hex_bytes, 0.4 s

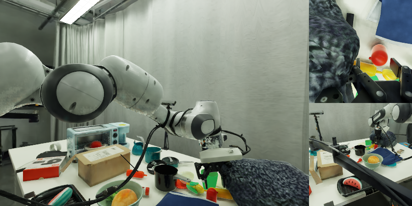R 247 348 602, 14 99 4, -99 14 9, 64. Camera 429, 0 3 100, 100 -1 0

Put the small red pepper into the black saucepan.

8028048048098087FA466
